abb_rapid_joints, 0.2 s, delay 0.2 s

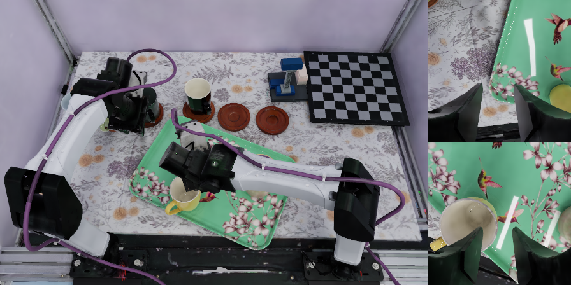R joints 70 104 89 -47 29 42, 196 70 151, 59 22 -78, 35 -94 0, 37. L joints -11 88 80 -58 0 0, 324 246 170, 39 -8 -92, -18 -98 0, 35. Camera -176 4 948, 51 3 -86, 1 -100 -2
T_ROB_R: MoveAbsJ [70.3,103.6,88.6,-47.3,28.5,42.5], vmax, fine, tool0;
T_ROB_R: g_MoveTo 36.7;
T_ROB_L: MoveAbsJ [-10.9,88.4,79.9,-58.0,-0.2,-0.4], vmax, fine, tool0;
T_ROB_L: g_MoveTo 35.5;

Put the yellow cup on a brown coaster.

T_ROB_R: MoveAbsJ [70.3,104.9,84.4,-40.5,28.5,42.5], vmax, fine, tool0;
T_ROB_R: g_MoveTo 35.7;
T_ROB_L: MoveAbsJ [-10.9,88.4,80.3,-58.0,0.0,-0.4], vmax, fine, tool0;
T_ROB_L: g_MoveTo 36.4;
